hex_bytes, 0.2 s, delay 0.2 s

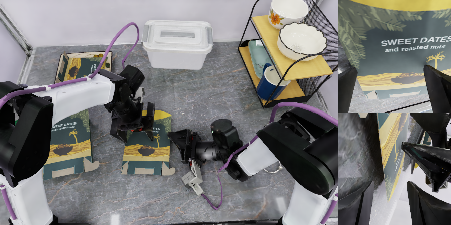R 10 676 278, -91 39 15, -39 -92 2, 44. L -106 684 292, 20 98 -3, 98 -20 -2, 84. Camera 707, 0 87 49, 100 1 0

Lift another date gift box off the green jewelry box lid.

7FF82C85380080080077C800800800800800800012
